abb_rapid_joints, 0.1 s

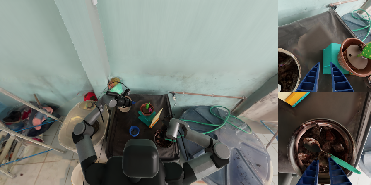R joints -68 -91 46 -135 -94 87 -36, 299 -246 98, 19 0 -98, 19 -98 4, 18. L joints -87 56 -51 -74 102 59 85, 567 37 224, 41 -65 -64, -60 -72 35, 21. Camera -51 -15 1063, 67 0 -75, 2 -100 1
T_ROB_R: MoveAbsJ [-68.4,-90.5,45.6,-135.0,-94.0,86.5,-36.1], vmax, fine, tool0;
T_ROB_R: g_MoveTo 18.0;
T_ROB_L: MoveAbsJ [-86.8,55.7,-51.0,-73.9,102.3,59.4,84.8], vmax, fine, tool0;
T_ROB_L: g_MoveTo 21.4;

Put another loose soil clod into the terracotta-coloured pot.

T_ROB_R: MoveAbsJ [-68.8,-89.5,45.8,-135.3,-92.9,86.8,-34.9], vmax, fine, tool0;
T_ROB_R: g_MoveTo 11.8;
T_ROB_L: g_MoveTo 21.8;
